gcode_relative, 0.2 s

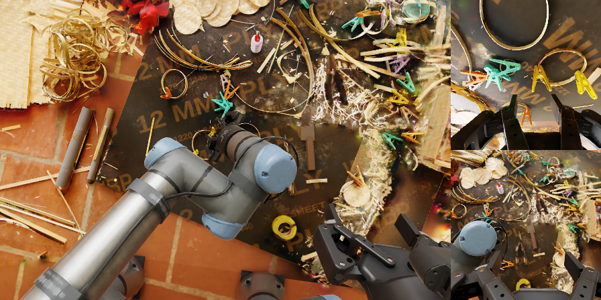R 374 -287 422, 48 -1 -88, -1 -100 1, 88. L 496 -33 87, 27 46 -84, -90 43 -5, 50. Camera 438 -109 763, 0 6 -100, 11 -99 -6

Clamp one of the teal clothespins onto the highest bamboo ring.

T2 G91 G1 X27.5 Y3.8 Z-0.6 A-14.8 B10.7 C-5.2 S50.2
